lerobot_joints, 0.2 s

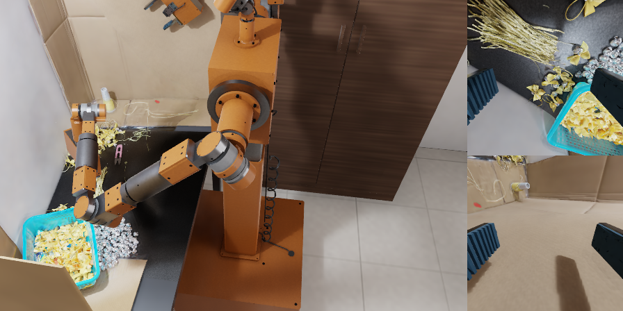R joints 84 102 -75 -141 20 20 88, 376 -366 426, 78 -1 -63, 63 2 78, 88. L joints -143 -81 161 -94 -44 103 60, 519 174 118, 14 6 -99, -74 67 -7, 88. Camera -106 989 1196, 10 -67 -74, -99 -14 0
{"right_j1.pos": 84.1, "right_j2.pos": 102.3, "right_j3.pos": -75.1, "right_j4.pos": -141.5, "right_j5.pos": 20.1, "right_j6.pos": 20.1, "right_j7.pos": 88.4, "right_grip.pos": 100, "left_j1.pos": -142.5, "left_j2.pos": -80.9, "left_j3.pos": 160.9, "left_j4.pos": -93.7, "left_j5.pos": -43.8, "left_j6.pos": 102.7, "left_j7.pos": 60.0, "left_grip.pos": 100}

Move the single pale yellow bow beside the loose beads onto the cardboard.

{"right_j1.pos": 84.1, "right_j2.pos": 102.3, "right_j3.pos": -75.1, "right_j4.pos": -141.5, "right_j5.pos": 20.1, "right_j6.pos": 20.1, "right_j7.pos": 88.4, "right_grip.pos": 100, "left_j1.pos": -145.3, "left_j2.pos": -80.9, "left_j3.pos": 162.9, "left_j4.pos": -92.1, "left_j5.pos": -46.1, "left_j6.pos": 104.7, "left_j7.pos": 62.7, "left_grip.pos": 100}
